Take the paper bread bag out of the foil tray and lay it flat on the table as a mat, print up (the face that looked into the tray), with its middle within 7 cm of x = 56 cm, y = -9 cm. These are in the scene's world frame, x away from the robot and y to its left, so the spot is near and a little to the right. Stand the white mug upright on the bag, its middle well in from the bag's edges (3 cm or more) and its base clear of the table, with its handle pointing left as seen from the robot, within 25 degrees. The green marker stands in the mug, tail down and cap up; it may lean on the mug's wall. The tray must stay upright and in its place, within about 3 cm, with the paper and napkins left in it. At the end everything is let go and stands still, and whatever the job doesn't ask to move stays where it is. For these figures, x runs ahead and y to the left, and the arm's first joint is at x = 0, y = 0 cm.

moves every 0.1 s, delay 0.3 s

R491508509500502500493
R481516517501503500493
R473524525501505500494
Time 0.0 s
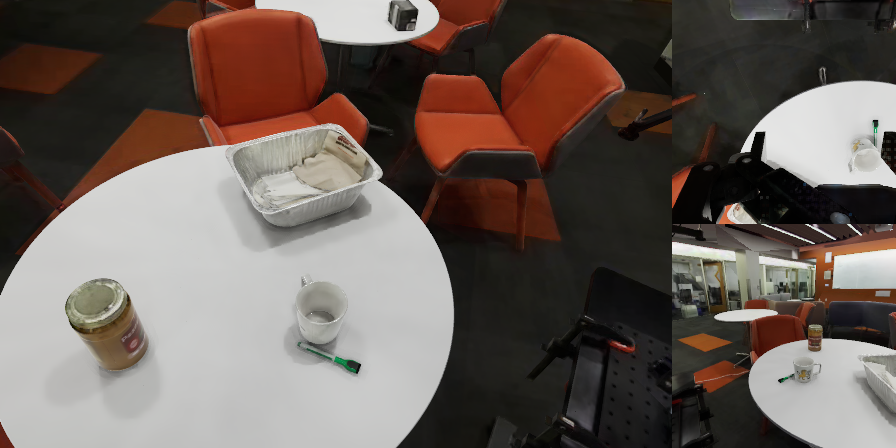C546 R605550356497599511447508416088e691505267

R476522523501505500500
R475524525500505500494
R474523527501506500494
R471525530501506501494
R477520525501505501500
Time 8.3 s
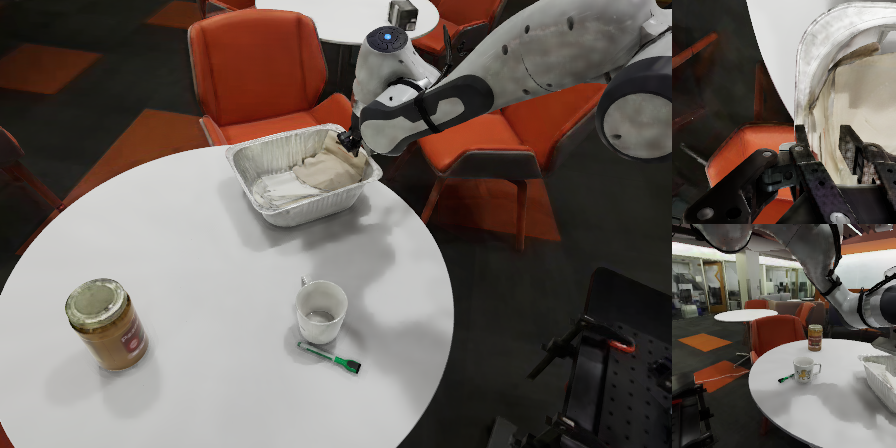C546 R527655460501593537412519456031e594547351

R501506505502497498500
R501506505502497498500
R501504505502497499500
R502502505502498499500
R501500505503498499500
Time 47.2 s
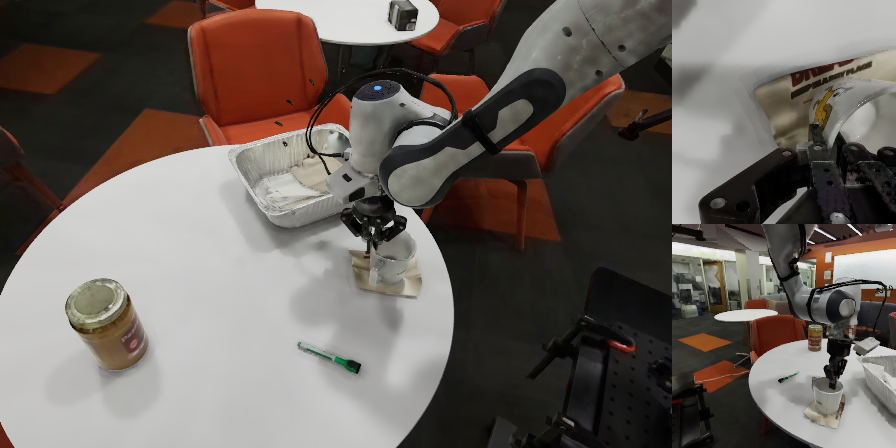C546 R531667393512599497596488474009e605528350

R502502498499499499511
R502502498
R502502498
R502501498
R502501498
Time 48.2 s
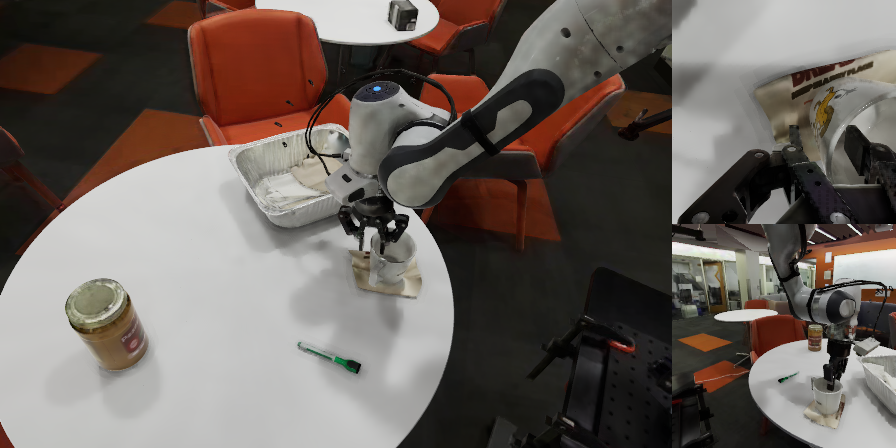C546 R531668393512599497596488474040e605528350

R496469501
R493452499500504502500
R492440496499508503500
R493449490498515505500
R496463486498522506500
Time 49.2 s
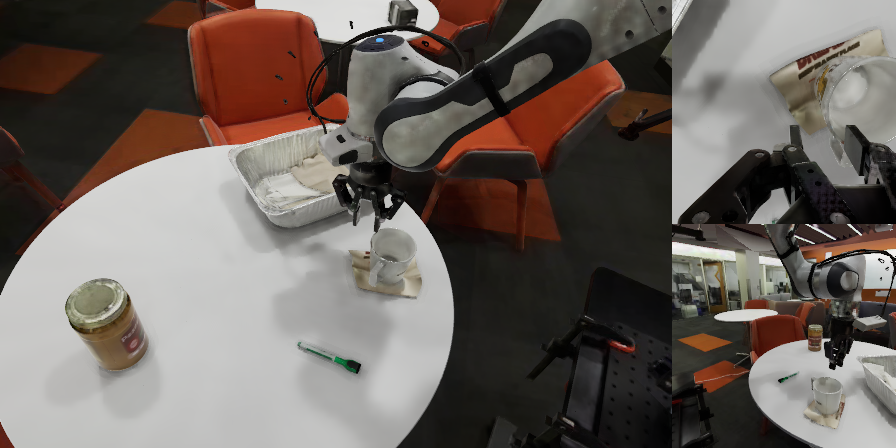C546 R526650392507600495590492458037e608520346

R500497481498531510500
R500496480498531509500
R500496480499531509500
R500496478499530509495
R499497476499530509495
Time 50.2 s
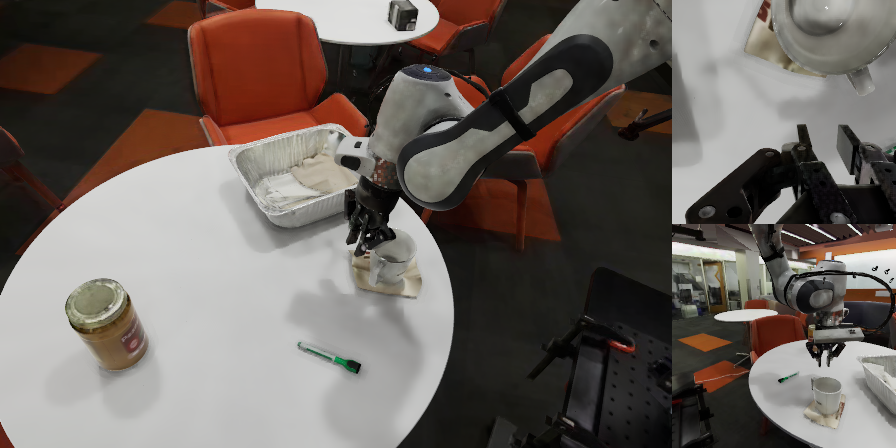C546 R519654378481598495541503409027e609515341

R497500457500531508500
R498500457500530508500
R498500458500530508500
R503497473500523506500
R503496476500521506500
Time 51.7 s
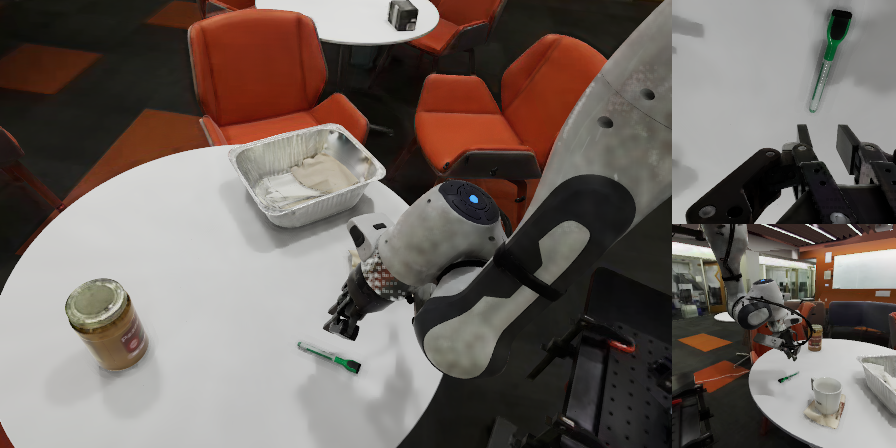C546 R509660343463592512473501404027e593515316

R506501498501510503500
R506501499501508502500
R507500501501507502500
R507499503501506502500
R508499506501505501500
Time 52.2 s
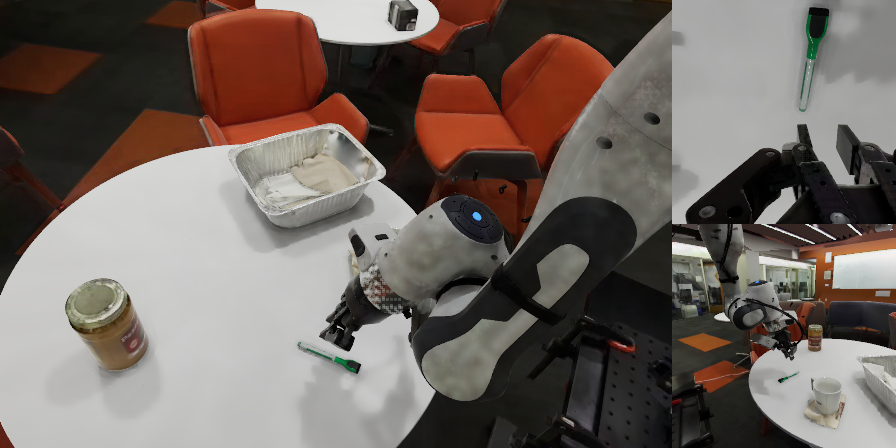C546 R508660339462591514467500406027e592515313

R508499506501505501500
R508499506501505501500
R507499503501504501500
R505499501
R503499500
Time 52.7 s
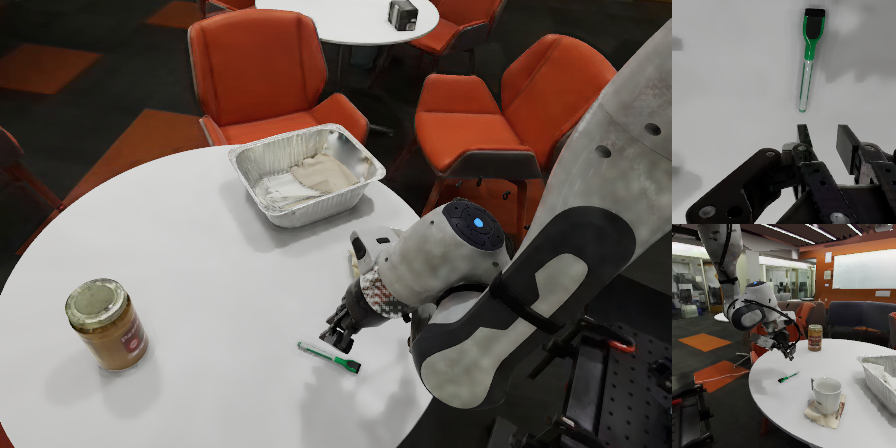C546 R508660340462591515464500407027e591516311

R501498500
hold
hold
hold
hold
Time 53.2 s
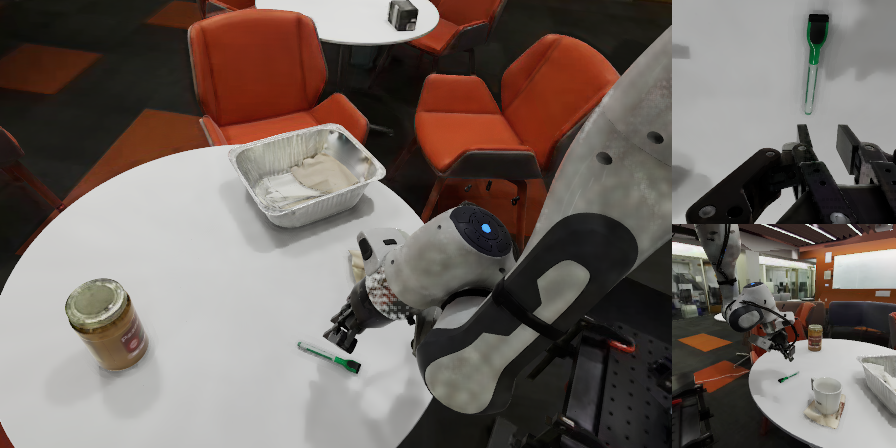C546 R510660340461591517461501408027e591515310

R500498499
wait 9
R499515500
R497530500
R497533500
R493539500
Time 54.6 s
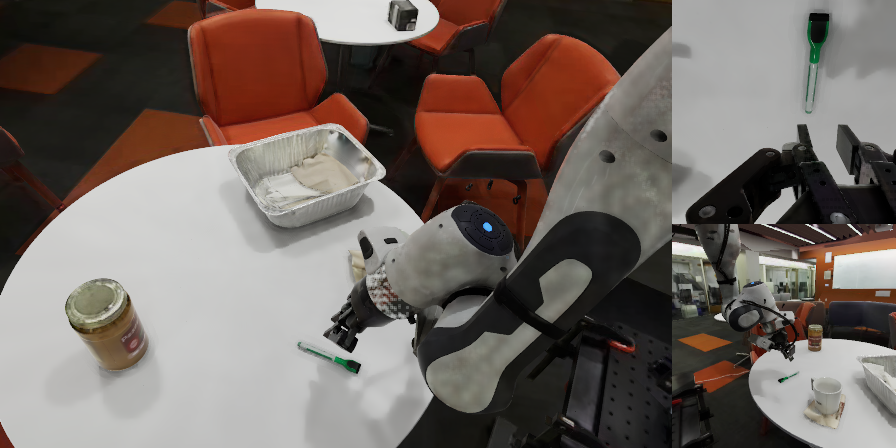C546 R510660340461591517461501408027e591516310

R489540501
R487538503
R486535503499501503500
R486526504499501503500
R487522503499501503500
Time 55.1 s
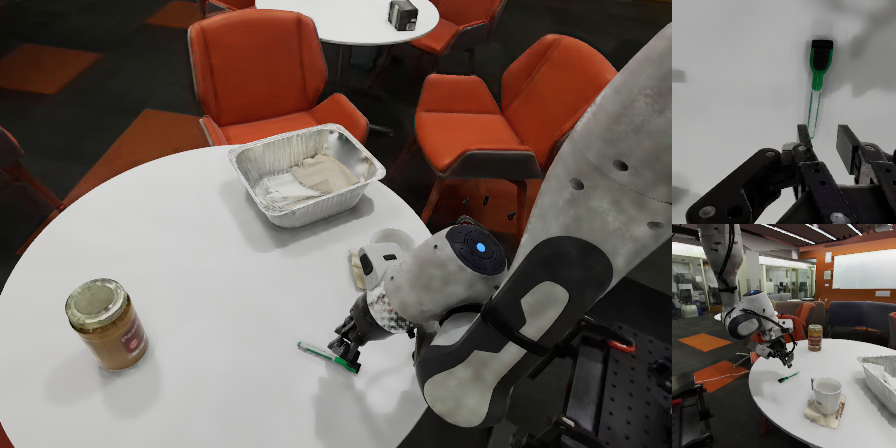C546 R512670339464592517462502408027e586521311

R488519503499500503500
R488518502499500503500
R489519502
R490516502
R490516502
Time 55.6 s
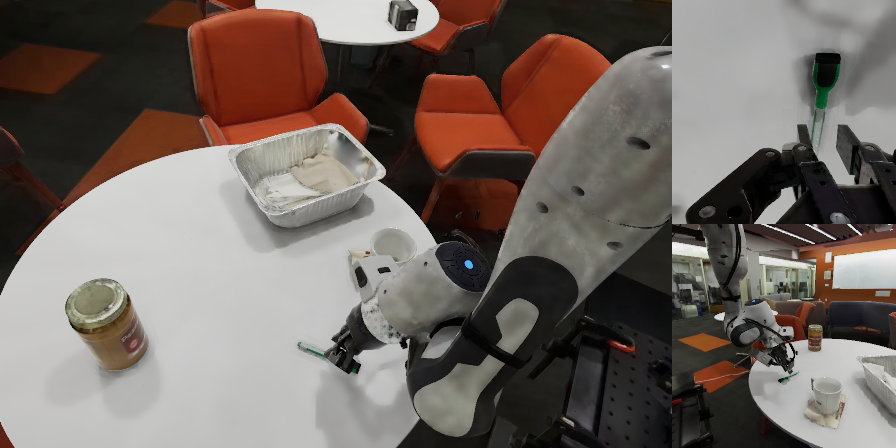C546 R511676340464592517461502408027e583527313

R490517501
R490515501
R491514501
R491512501
R491510502
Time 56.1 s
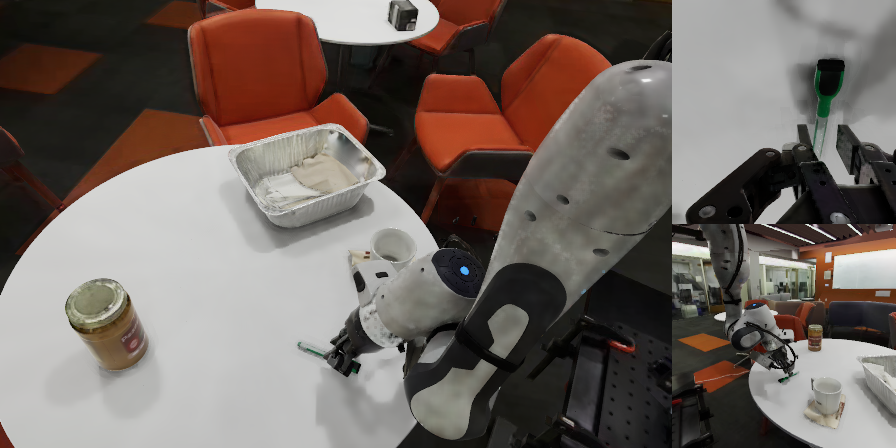C546 R511679340464591517461502408027e581529314

R491509502
R491509501
R493508502
R495507501
R497504501
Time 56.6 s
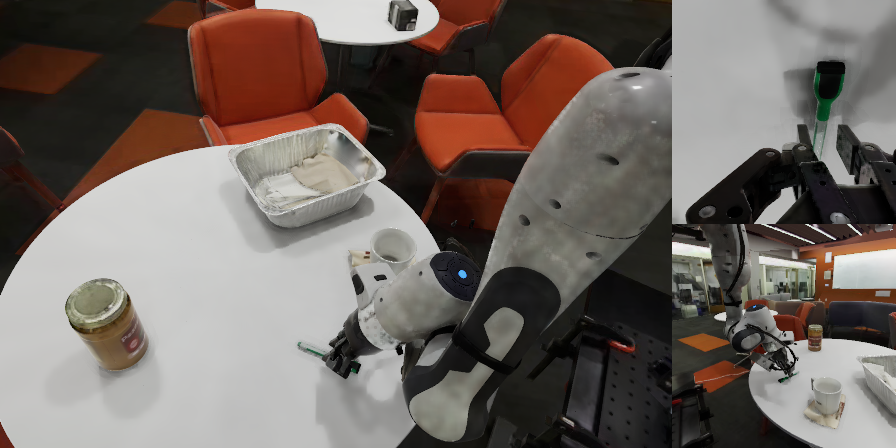C546 R510680340462591517461501408027e581531315

R498501499
hold
R500498499
R501498499
R502498500
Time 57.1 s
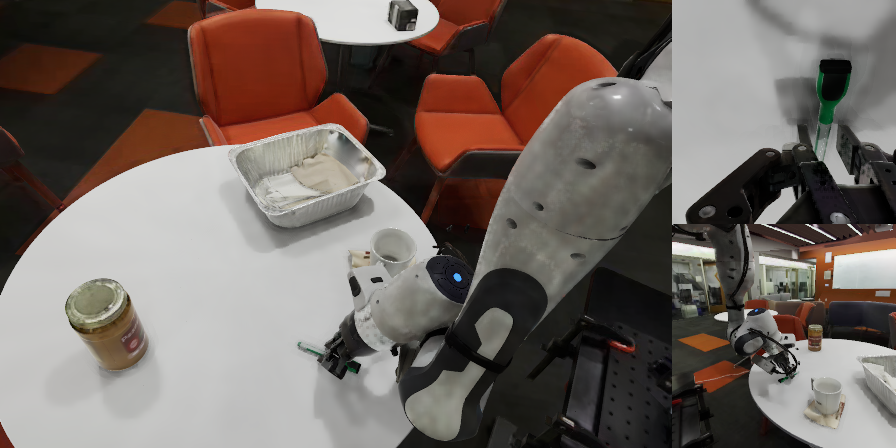C546 R508682340461591517461500408027e580534317

R502498500
R502498500
R502498500
R502498500
R502498500
R502498500500500499473
R502498500500500499473
R502498500500500499476
R503499500500500499486
R503499500500500499492
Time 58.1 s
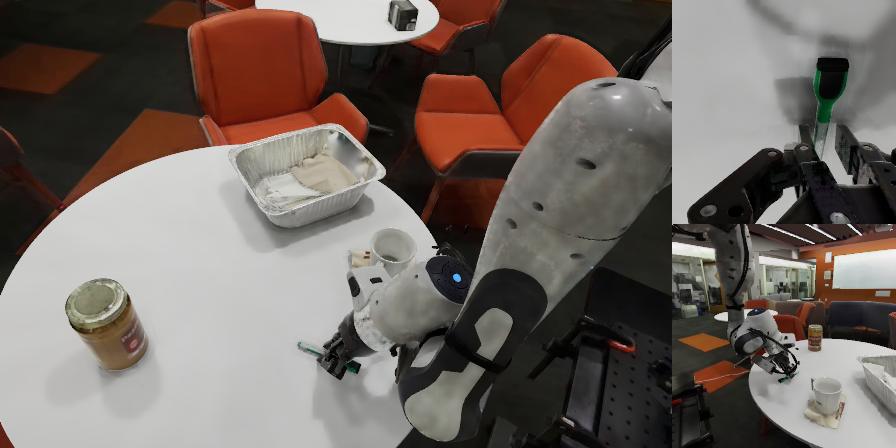C546 R508682340461591516461500408015e580534317

R503500500500500499492
R502500500500500499492
hold
hold
hold
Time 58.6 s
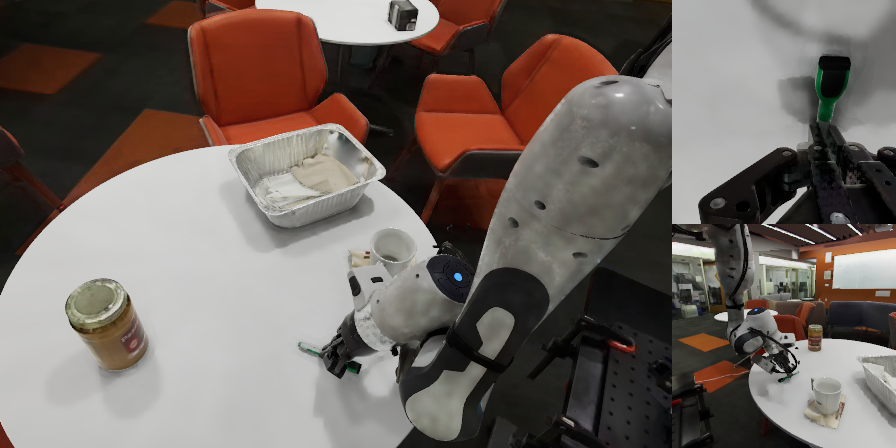C546 R509682340461591516461500408009e580533317

hold
R502483502498501499492
R504467504497503498492
R510459511492507494492
R516457516487510491492
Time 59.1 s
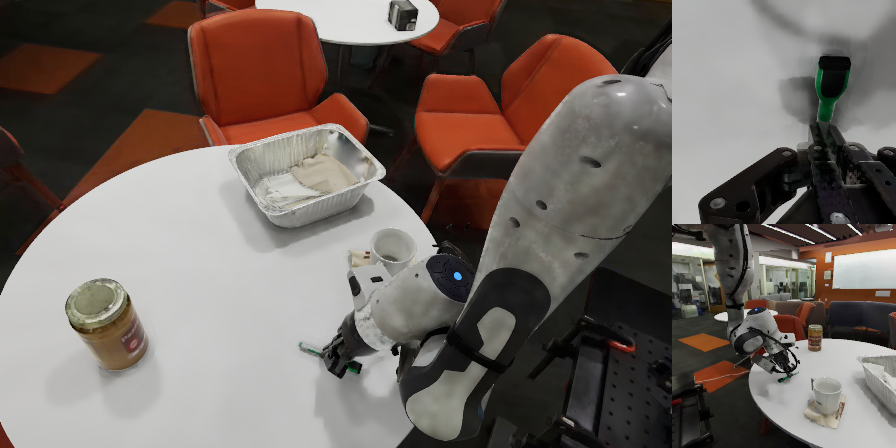C546 R509682340462591516461500408009e582531316

R521460519484512489492
R523464522483513489492
R525468524482514489492
R523471523482514489492
R520473523482514489492
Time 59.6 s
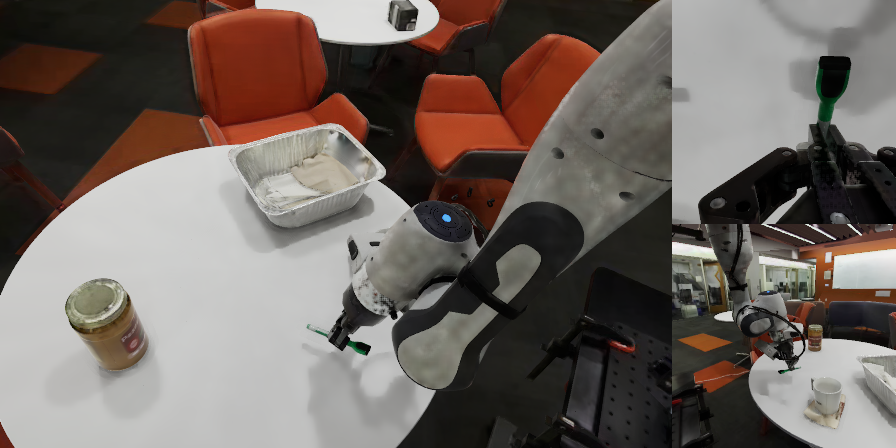C546 R512670345473596508452493413009e589520316

R515473523483514489492
R512474524483514489492
R510475526483514489492
R510476529483515489492
R510478533484515489492
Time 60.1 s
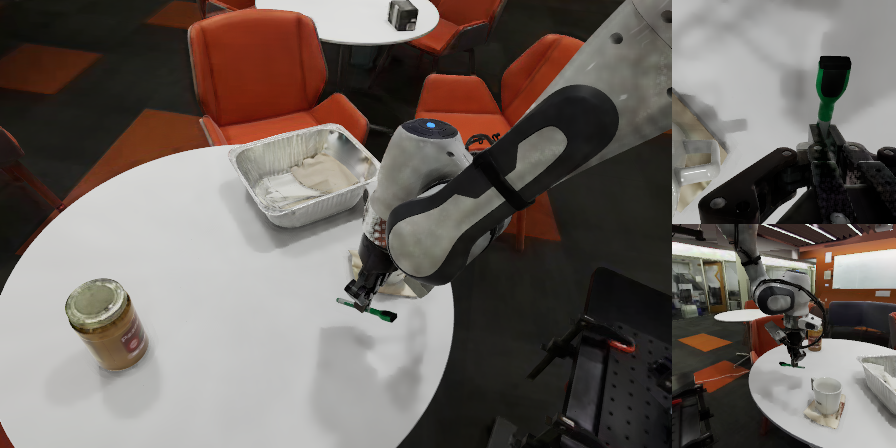C546 R524657353491599487433484427009e600510321

R510480537485516488492
R509482540486516488492
R508486544487516487492
R508491547487516487492
R502500538491511490492
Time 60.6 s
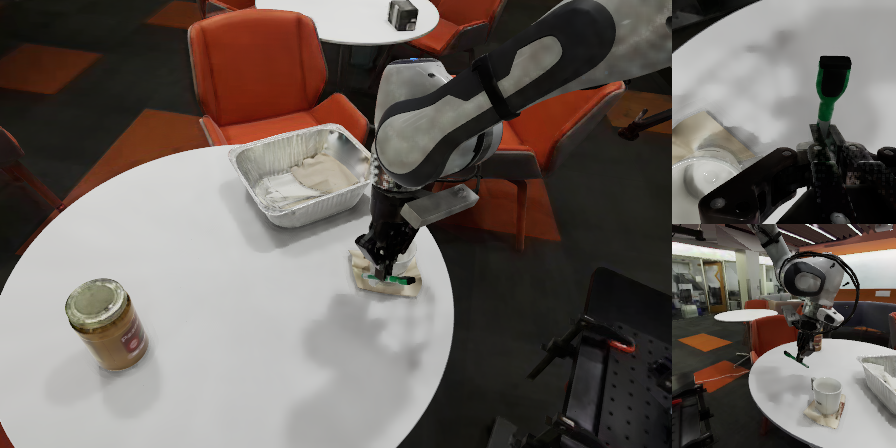C546 R533646362503594466418483445009e603510326

R501504539493510491492
R500506537494510491492
R501505537494509490492
R498507531496507493492
R498507530496506494492
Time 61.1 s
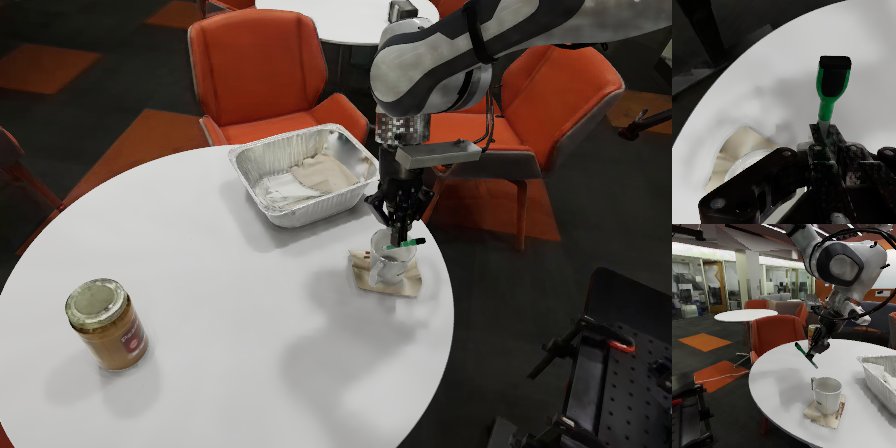C546 R538639373510588453408490462009e603514333

R498508527497505495492
R499508526497505495492
R499508525498504496492
R498509524498504496492
R498509523498503497492
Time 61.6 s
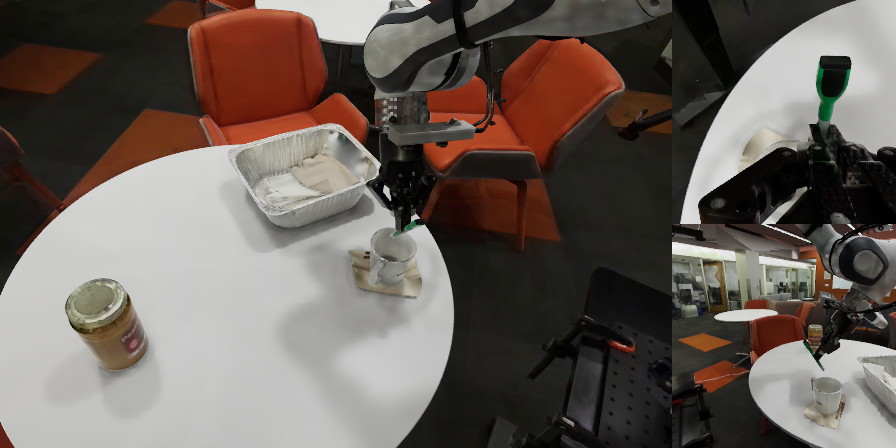C546 R541637380513584447405496470009e601520338

R498510522498503497492
R498510521499503497492
R498511520499503498492
R497511517
R497512515
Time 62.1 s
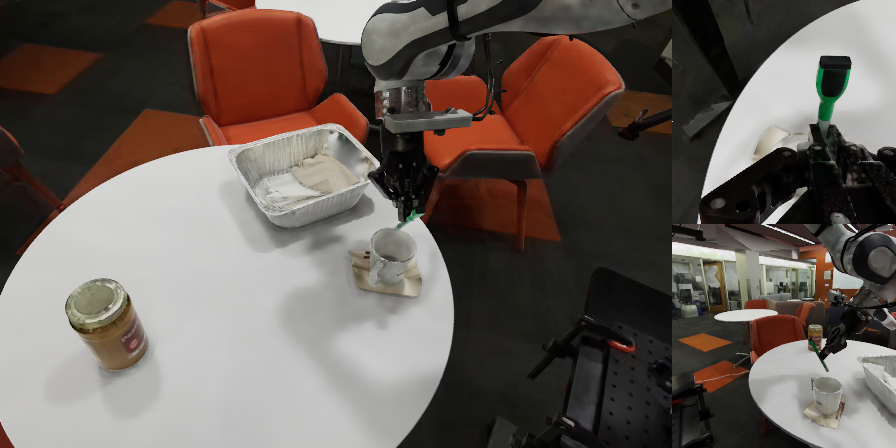C546 R542635384515581444403499474009e600523341

R496512513
R496512512
R496512511
R496512511
R496511510
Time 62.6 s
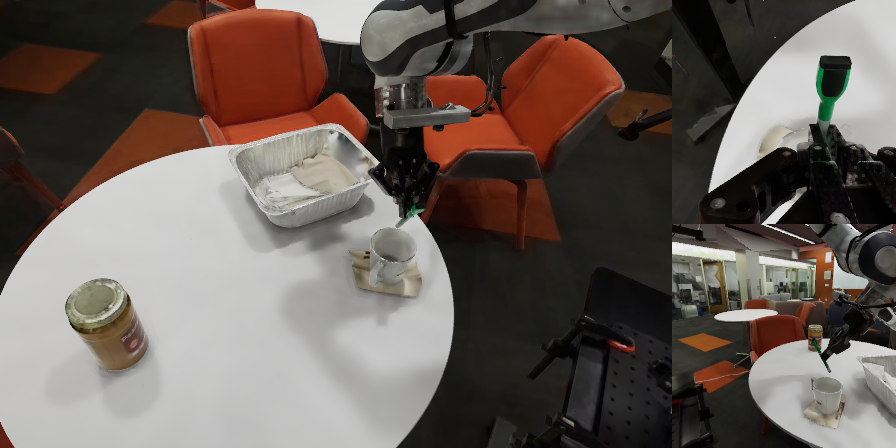C546 R542635385515581443403500475009e600525343

R497508507
R497504504
R497500501
R498498499
R499497498
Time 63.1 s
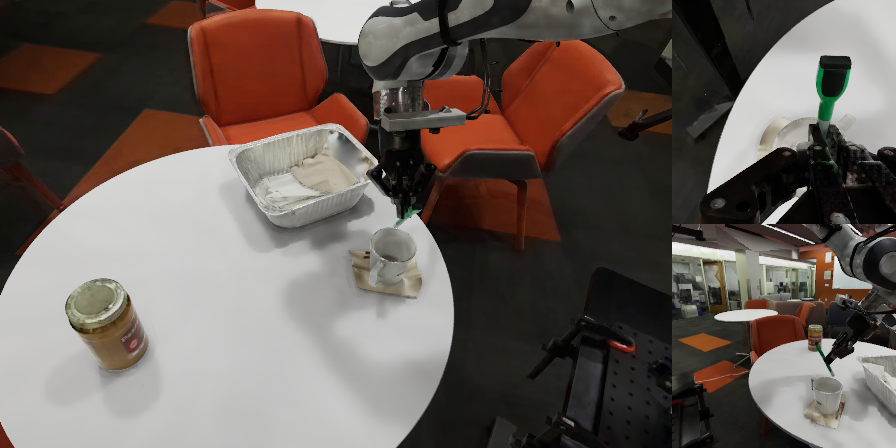C546 R542638388515581443403501476009e599528344

R501498498
R502498498
R503499499
R503499499
R502499499
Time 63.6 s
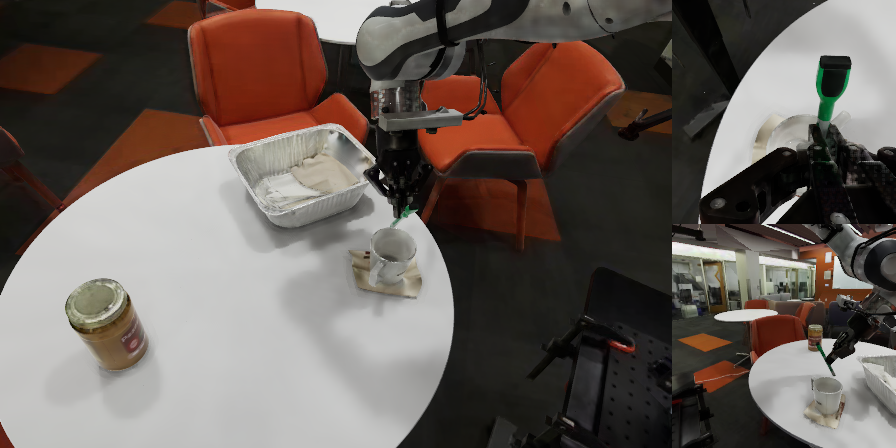C546 R541639388514581443403500476009e599529345

R502499499
R502499498
R502499498
R502514498
R502529498
R502536498
R501545501
R500547502
R499545503
R498538504
R496532505
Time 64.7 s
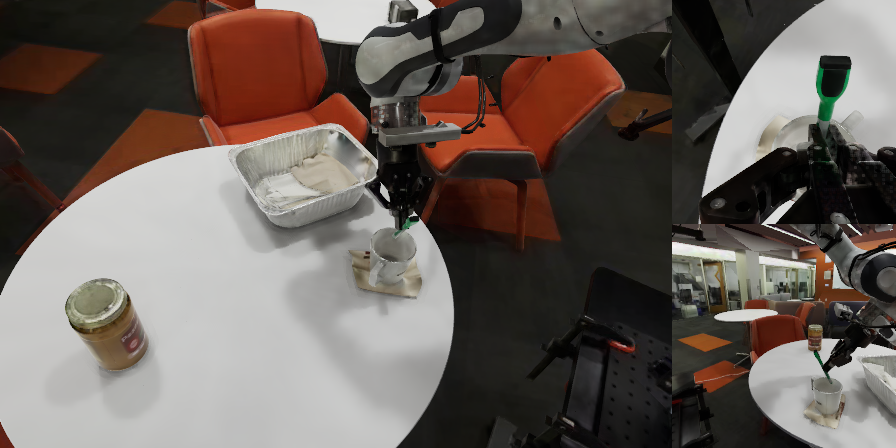C546 R542646387515580442403502477009e598531346

R495526506501499503492
R494522506501499503492
R494520507501499503492
R493519507501498504492
R493516507501498504492
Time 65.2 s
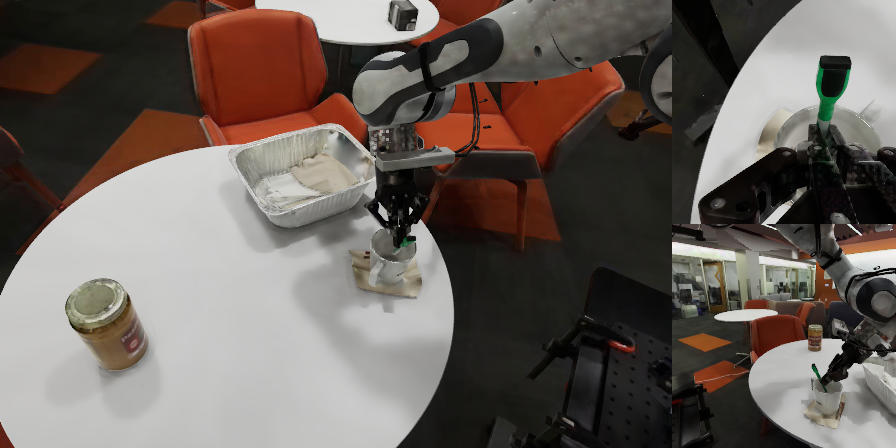C546 R543657386516580442403503477009e596536348

R493517507501499504492
R493517507501499504492
R494517508501499504492
R494515507500499503492
R493513507500499503492
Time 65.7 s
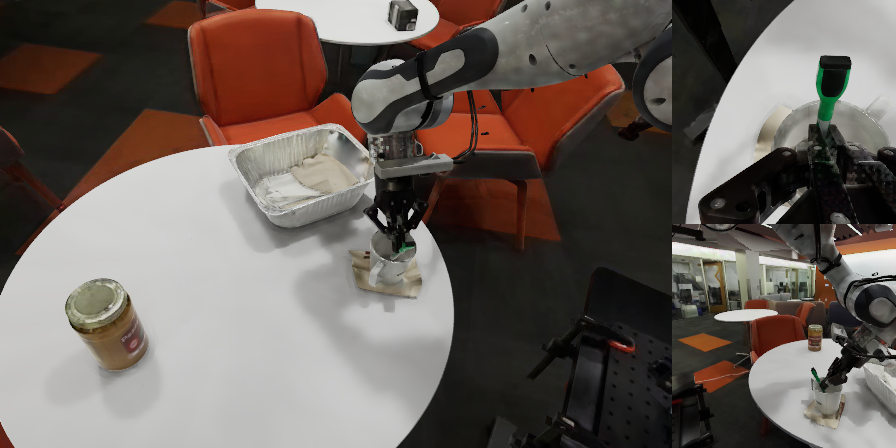C546 R543660386516580443403503477009e596538348

R493511507500499504492
R493509507500499504492
R493509506500499504492
R493508506500499504492
R494508505500499503492
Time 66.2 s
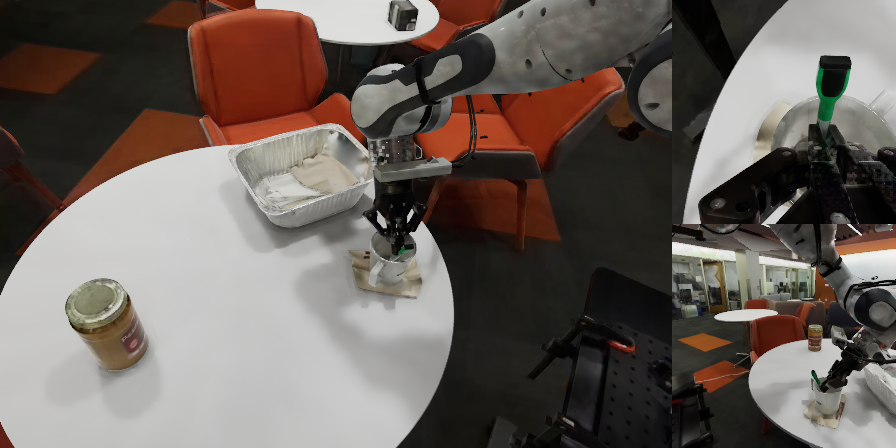C546 R544662386516580443403503477009e595539349

R495507503
R497504502
R498501501
hold
R500498500
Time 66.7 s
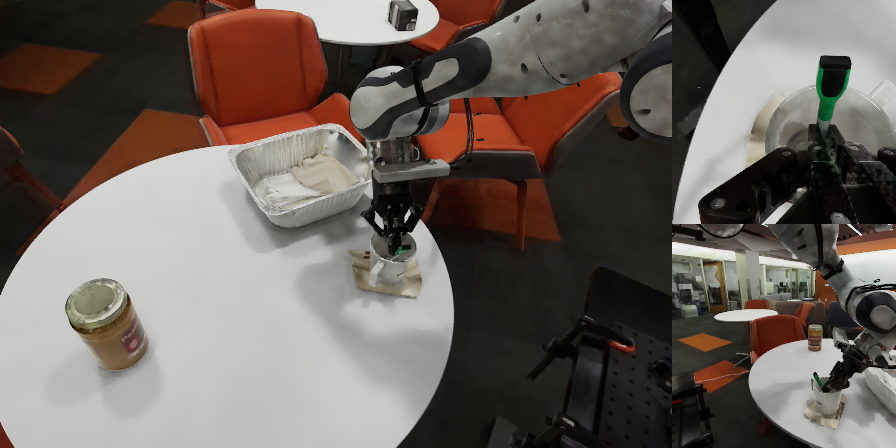C546 R542665388515581443403500476009e595541349

R501498500
R502499499
R502499499
R502499499
R502499499
